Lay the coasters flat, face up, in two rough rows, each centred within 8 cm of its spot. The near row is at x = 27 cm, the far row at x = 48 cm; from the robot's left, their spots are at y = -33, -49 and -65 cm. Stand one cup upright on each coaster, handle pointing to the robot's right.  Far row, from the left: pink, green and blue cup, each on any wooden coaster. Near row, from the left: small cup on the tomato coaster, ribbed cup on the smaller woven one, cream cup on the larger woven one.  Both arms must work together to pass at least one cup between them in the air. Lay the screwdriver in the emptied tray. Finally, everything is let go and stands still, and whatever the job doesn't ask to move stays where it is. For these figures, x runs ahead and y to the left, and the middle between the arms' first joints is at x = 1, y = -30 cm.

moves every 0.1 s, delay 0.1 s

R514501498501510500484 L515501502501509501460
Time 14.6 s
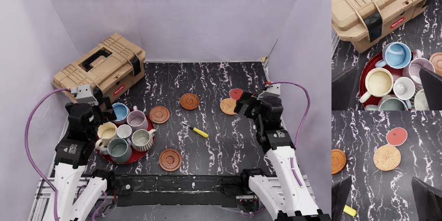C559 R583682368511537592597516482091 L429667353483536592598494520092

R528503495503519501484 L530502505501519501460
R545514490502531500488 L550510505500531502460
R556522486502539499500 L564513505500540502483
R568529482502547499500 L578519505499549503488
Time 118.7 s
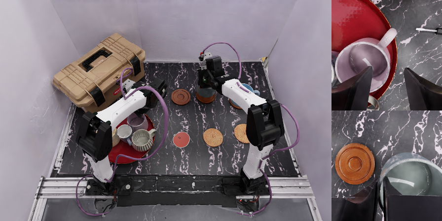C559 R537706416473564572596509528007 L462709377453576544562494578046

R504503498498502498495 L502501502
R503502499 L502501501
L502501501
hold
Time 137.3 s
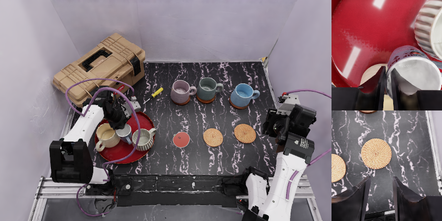C559 R599684343515564575598500480035 L443716359538590522550500414007

L500428492498494501495
L511429496500485500495
L522430502501477499495
L549444513504466495495
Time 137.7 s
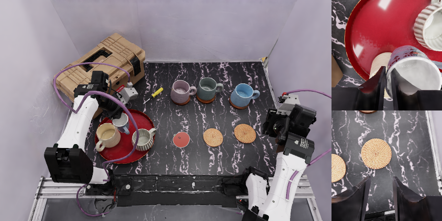C559 R599684343515564575598500480035 L443696362535589528557503418007

L570455523507456491495
L583483519505450490495
L586500518505445489495
L580516510506446489495
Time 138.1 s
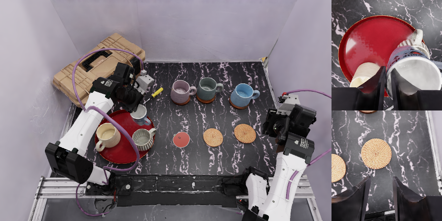C559 R599684343515564575598500480035 L465687363526588539578504438007

L575523503508447489495
L564531495508454490495
L555539489506459492495
L543537490505466494495
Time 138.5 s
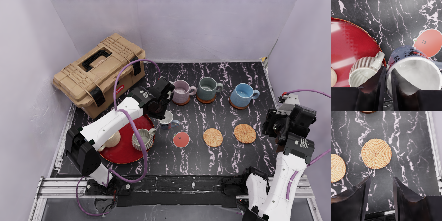C559 R599684343515564575598500480035 L489699359511588546596502473007

L536532492505472496495
L524521495504481498495
L513514495503488500495
L505503499503493500495
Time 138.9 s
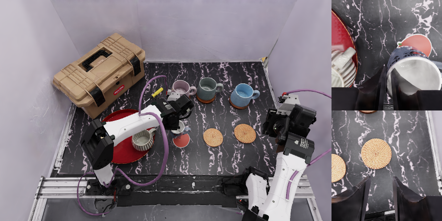C559 R599684343515564575598500480035 L499712354500589545600503494007

L502497502504495500495
L501494502504497500495
L500494502504498500495
L500494502504499501495
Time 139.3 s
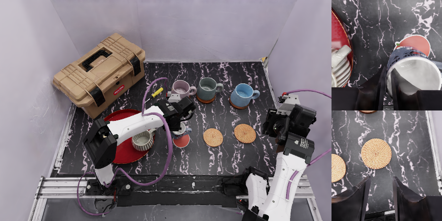C559 R599684343515564575598500480035 L500713353499589545600502498007

L500494502504499501495
L501494502504499501495
L501494501503499500495
L500495502
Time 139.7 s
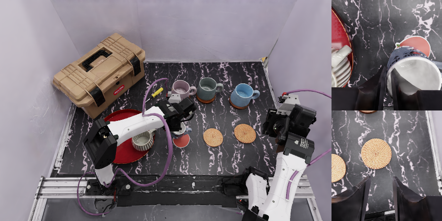C559 R599684343515564575598500480035 L500713353498588547600503499007

L500496502
L500496501
L500496501
L501496501
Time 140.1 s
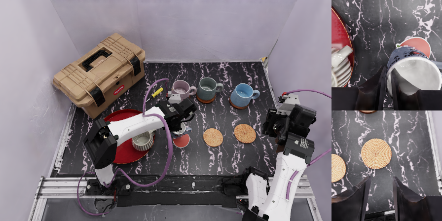C559 R599684343515564575598500480035 L500713354497588548600504499007

L501496501
L501496501
L501496501
L501496501
L502497501
L501497500
L501498500
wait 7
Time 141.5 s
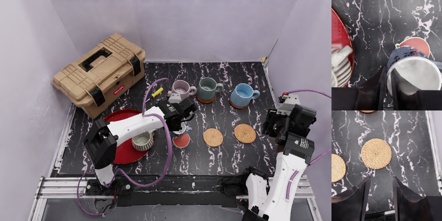C559 R599684343515564575598500480035 L500712354497588548600503499007

hold
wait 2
L510503499503496498495
L519507499505492496495
L524516498506491496495
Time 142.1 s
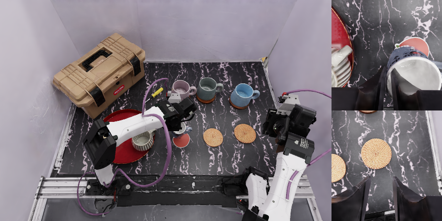C559 R599684343515564575598500480035 L501712353498587549600502501007

L526526498505491497495
L514533499501494502495
L501538499497497506495
L495530500497498506495
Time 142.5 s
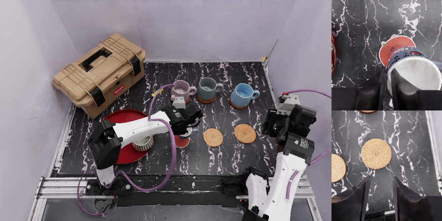C559 R599684343515564575598500480035 L507715351499586551600498505007

L494524500498499505495
L494522499498499505495
L494522498498499505495
L493522498498499506495
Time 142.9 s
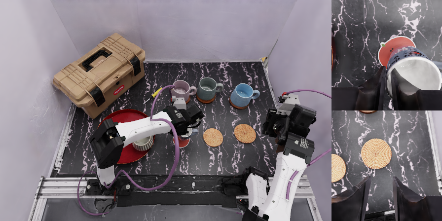C559 R599684343515564575598500480035 L508716351499586551600498505007

L494522498498499506495
L494520498498499505495
L495514500499499504495
L497505501
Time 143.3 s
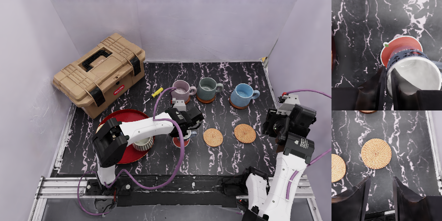C559 R599684343515564575598500480035 L506721351495587549600503505007

hold
hold
L498497501500499501528
L497493500500500501529
L495484498499500502525
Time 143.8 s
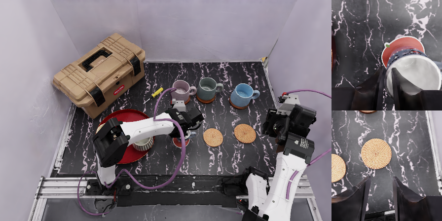C559 R599684343515564575598500480035 L506721351494587549600503506021

L493475495498501503500
L493457495497502503500
L494441497497504502500
L494432498500511495500
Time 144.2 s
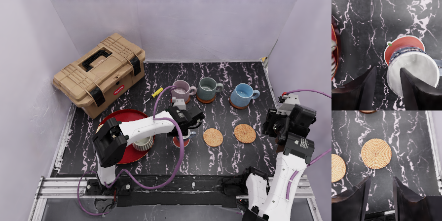C559 R599684343515564575598500480035 L506716351493587549600504506034

L491431497503517490500
L465451488507527486500
L447466480510536482500
L432491473510538482500
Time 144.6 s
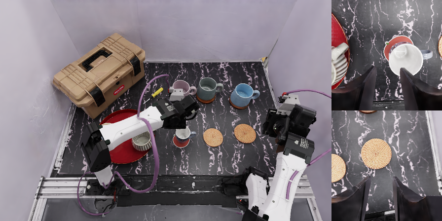C559 R599684343515564575598500480035 L500701351507584554600495494034

L439497477511539480500
L462506486510533482500
L476515490508528486500
L495520492503519492500
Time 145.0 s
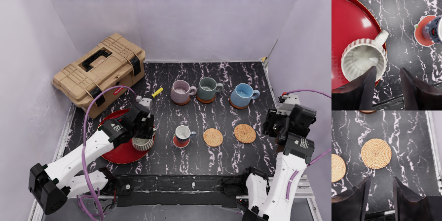C559 R599684343515564575598500480035 L474704344530577557595482473034

L504524491498513497500
L510512493499510498500
L511503495500508497500
L512497496501508496500
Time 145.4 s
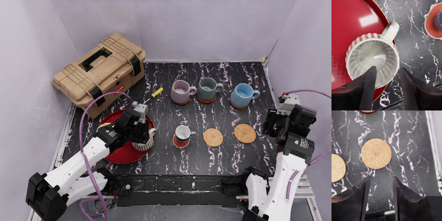C559 R599684343515564575598500480035 L470711343534577554593481468034

L511495496501508496500
L511496496500507496500
L510496495500508497500
L509497496500507497500
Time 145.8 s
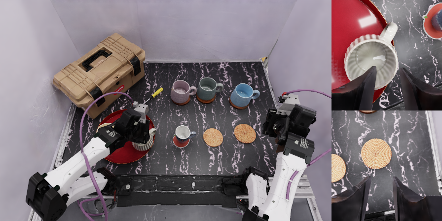C559 R599684343515564575598500480035 L471711343536577554592480467034

L507497496500505498500
L504498498500503498500
L502498499
hold
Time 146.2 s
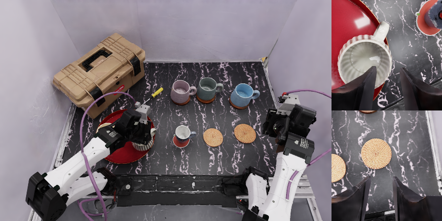C559 R599684343515564575598500480035 L473711342540576551590478462034

hold
L498499501
L498499501
hold
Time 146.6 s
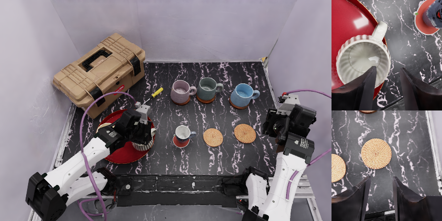C559 R599684343515564575598500480035 L474711342541576551589478461034

hold
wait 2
L507504507503497499500
L515508514505495498500
L517521514505495498500
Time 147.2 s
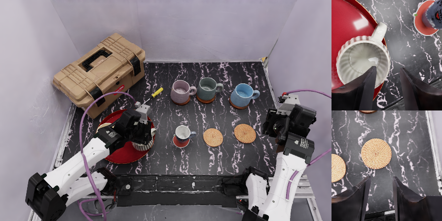C559 R599684343515564575598500480035 L474711342542575552589477461034

L517533511503496499500
L508536504499498501500
L503532499497499503500
L502517501
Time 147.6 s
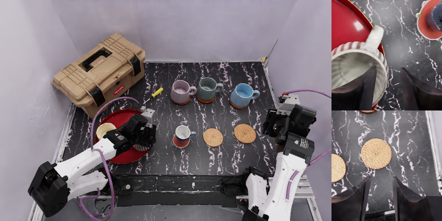C559 R599684343515564575598500480035 L478721343540576552590479461034

L502508501
L501503502
L500503501
L500504501
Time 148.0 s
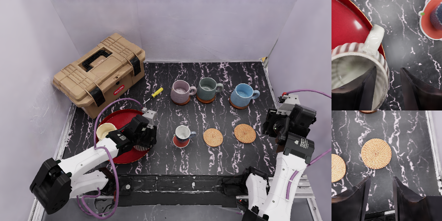C559 R599684343515564575598500480035 L478723343540576551590479461034

L499504500
L499504500
L499503500
L499502500
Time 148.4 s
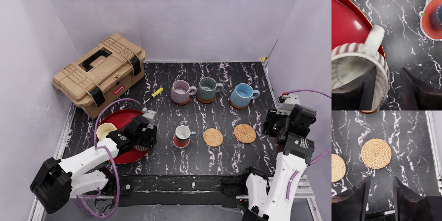C559 R599684343515564575598500480035 L478724343540576551590479461034

hold
hold
hold
L500499500501501500466
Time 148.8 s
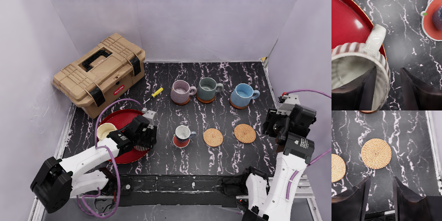C559 R599684343515564575598500480035 L478724343539577551590480462034

L500499500501501500466
L500499500501501500479
L501499500500501499494
L500496500500501500494
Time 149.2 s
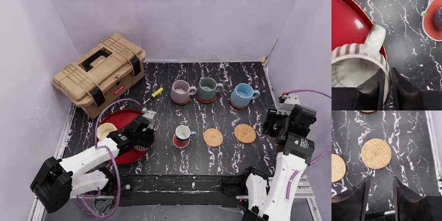C559 R599684343515564575598500480035 L478724343539576552590480462008

L500493499500500500494
L501480500501500499494
L502466501502500498494
L501448500
L502429502502500497493
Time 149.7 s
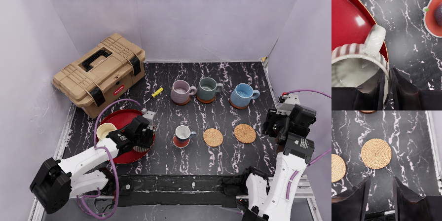C559 R599684343515564575598500480035 L477723341537578550591481463008

L507416503504501496494
L508415500503502496493
L515419498501505497494
L522422498500507498494
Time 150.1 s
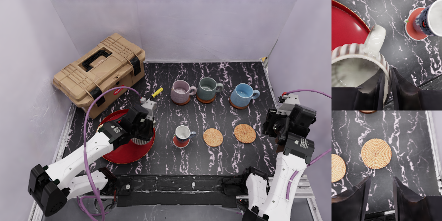C559 R599684343515564575598500480035 L479702343540575552590479461008

L541428504500513498493
L556434507500517498493
L569441510500520498493
L576445511501521497493
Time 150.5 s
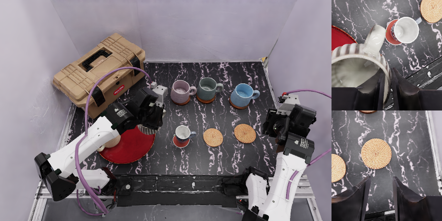C559 R599684343515564575598500480035 L493682346546576547585478452008

L582454509502522496493
L585462505503522495493
L591476501505522492493
L595486499507522489493
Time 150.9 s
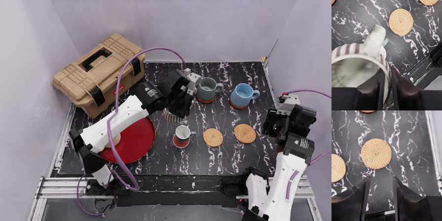C559 R599684343515564575598500480035 L520673351555575536574477436008

L585506493505520490493
L578516491504518491493
L563517492504515493493
L553511493504513493493
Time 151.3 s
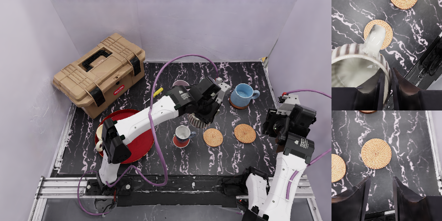C559 R599684343515564575598500480035 L543686347559577524561476425008

L535505501503507494493
L520502506502502496493
L512489509503500495493
L511480508503500493493
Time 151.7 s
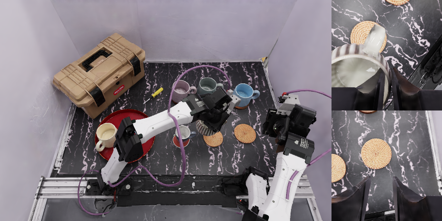C559 R599684343515564575598500480035 L551699345556581518558477422008

L510475508504500492493
L510473508504500492493
L510473507504500492493
L510473508504500492493
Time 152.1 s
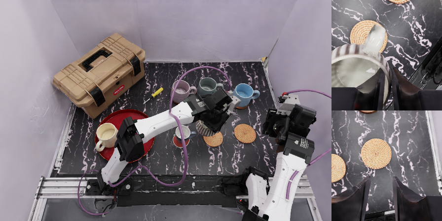C559 R599684343515564575598500480035 L551699345556581517558477422008

L508476506504500493493
L505484504503501495493
L502492502501500497493
L501494501
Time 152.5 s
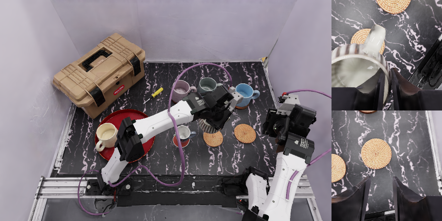C559 R599684343515564575598500480035 L554695346560578520557476421008

L500495501
L500495501
L500495501
L500496501
L500496501
L500496501
L499496500
L499496500
L500497500
L500497499
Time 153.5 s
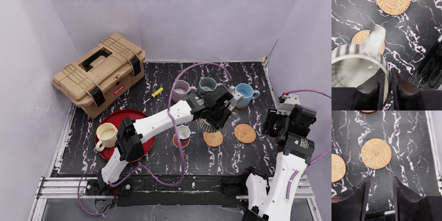C559 R599684343515564575598500480035 L554694346561577520557476421008

L500497499
L499498499
L499498499
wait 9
L500503500
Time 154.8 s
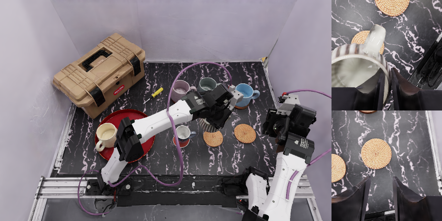C559 R599684343515564575598500480035 L554693346561576520556475421008

L500503500
L500503500
L509507498501504498493
L518510495501507495493
L524526493501509495493
L527544490501511496493
L525560490500511499493
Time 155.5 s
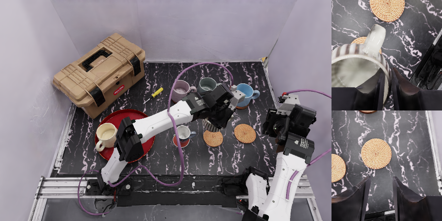C559 R599684343515564575598500480035 L557694347566573519552474419008

L526569490499511501493
L524568491499509501493
L521570492498507502493
L507567495497503506493
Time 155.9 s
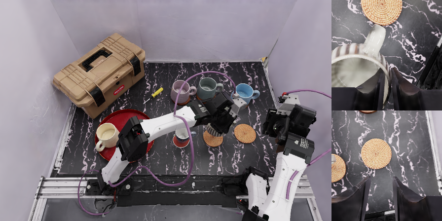C559 R599684343515564575598500480035 L562706346569571514546473416008

L497560500496499509493
L496545500497498508493
L497536500498498506493
L499533498498499505493
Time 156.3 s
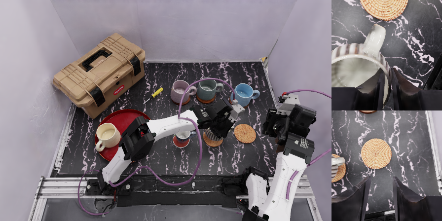C559 R599684343515564575598500480035 L562715345567574512546472416008

L499533498498499506493
L498531498498499506493
L498531497498499506493
L498529498498499506493
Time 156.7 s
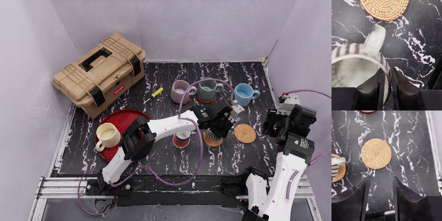C559 R599684343515564575598500480035 L563716345566574512546472416008

L497523499498499505493
L497513499498499503493
L498502498
L499499499
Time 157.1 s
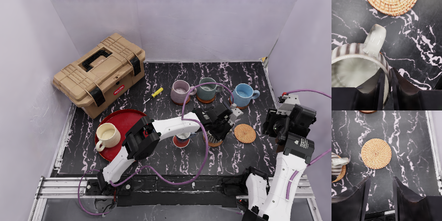C559 R599684343515564575598500480035 L562723345563577512548473417008

L499499499
L498499499
L498499499
L499499499
L499499499
L499499499
L498499499
L499499499
L497494500500500500527
L496490501500500501527
L492482502499502501524
L488475501499503502500
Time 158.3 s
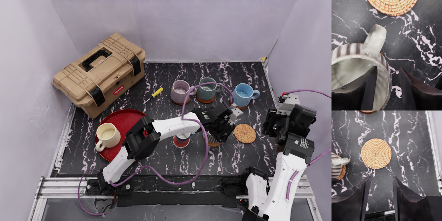C559 R599684343515564575598500480035 L562723345563577512549473417033

L485455504499503501500
L483436509500503500500
L479421521504496495500
L473417529508489492500
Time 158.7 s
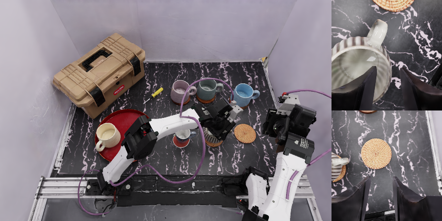C559 R599684343515564575598500480035 L560716347561578511549473417034

L451433525510482490500
L434449521511475489500
L414477514510471492500
L412486514512469491500
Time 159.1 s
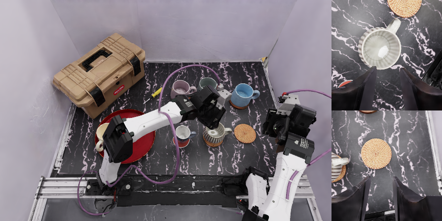C559 R599684343515564575598500480035 L544697351564572527560475424034

L413494515513469492500
L411499515513469494500
L408505511510470499500
L403511507507471503500
